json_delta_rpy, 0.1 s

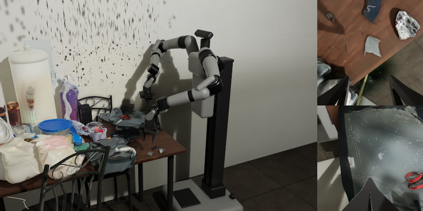R 322 -153 161, 0 0 -100, 98 -17 0, 0. L 438 228 94, 5 -1 -100, -78 62 -5, 53. Camera 911 1702 867, -32 -88 -34, -94 34 0

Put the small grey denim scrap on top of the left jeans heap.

{"left": {"position": {"x": -2.1, "y": 0.2, "z": -14.2}, "rotation": {"roll": 0.6, "pitch": 1.0, "yaw": 0.1}, "grip": 0.60}}
